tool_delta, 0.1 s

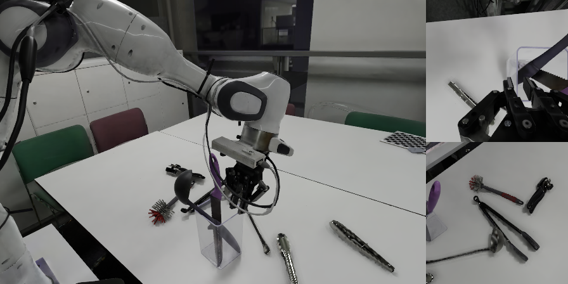R 39 435 554, -30 93 -20, -68 -6 73, 24. Camera 627, -3 41 91, 100 6 0

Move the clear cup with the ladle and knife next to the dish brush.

R500505541501498501501
